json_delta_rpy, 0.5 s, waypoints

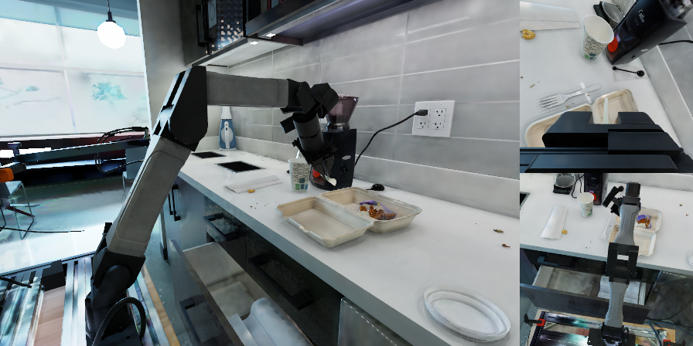R 537 3 119, 61 31 -73, 77 -46 45, 8. Camera -1 -460 287, 55 80 -23, 82 -57 -1

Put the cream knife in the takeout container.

{"arm": {"position": {"x": 35.4, "y": -36.7, "z": -25.0}, "rotation": {"roll": -8.8, "pitch": -3.0, "yaw": 23.9}, "grip": 0.00}}
